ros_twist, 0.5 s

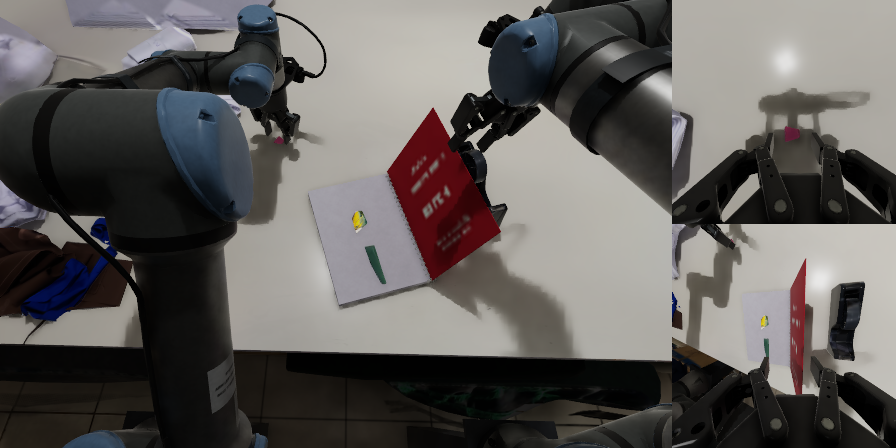R 497 -214 266, -9 30 -95, 26 -91 -32, 59. L 729 172 23, -3 2 -100, -47 -88 0, 53. Camera 87 4 744, 47 1 -88, 2 -100 0

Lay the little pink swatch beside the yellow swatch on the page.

right_twist: {linear: {x: 0.000, y: 0.000, z: 0.000}, angular: {x: 0.00, y: 0.00, z: 0.00}}
right_gripper: {position: 0.059}
left_twist: {linear: {x: 0.004, y: -0.002, z: -0.011}, angular: {x: -0.03, y: -0.05, z: -0.04}}
left_gripper: {position: 0.054}
